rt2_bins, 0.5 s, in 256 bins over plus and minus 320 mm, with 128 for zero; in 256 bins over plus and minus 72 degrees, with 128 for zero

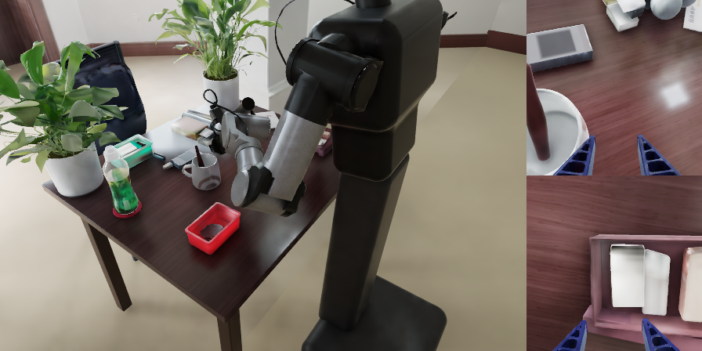R 268 -290 102, 12 19 -98, 16 -97 -17, 42. L 418 65 130, 66 -38 -65, -39 -91 14, 34. Camera -315 841 843, 47 -63 -62, -81 -59 0

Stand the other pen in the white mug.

0 128 128 128 128 128 128 153 110 88 125 146 162 100 172
